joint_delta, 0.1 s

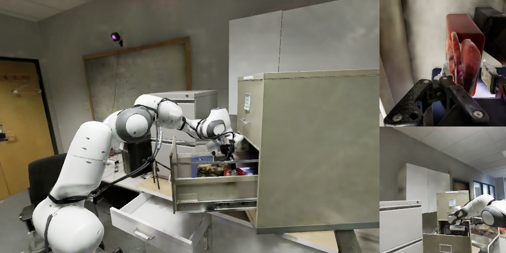R joints -1 28 -20 -88 2 125 37, 692 -240 280, 13 -18 -97, 83 56 0, 47. Camera -180 -550 739, 82 53 -22, 54 -84 -4

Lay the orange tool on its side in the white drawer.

R505481497545492435504459
